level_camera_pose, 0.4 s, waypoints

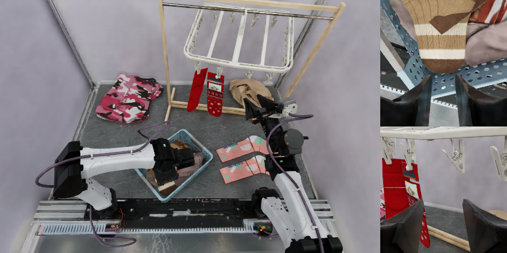R 236 520 487, -32 -39 86, 94 0 35, 49. L -78 778 284, -13 96 26, 92 2 39, 28. Camera 891, 2 82 57, 100 -2 0
R559630372468461586594500535049 L480694321487596526592502539028

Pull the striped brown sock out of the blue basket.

R559630372468461586594500535050 L479708321497600505592501538028
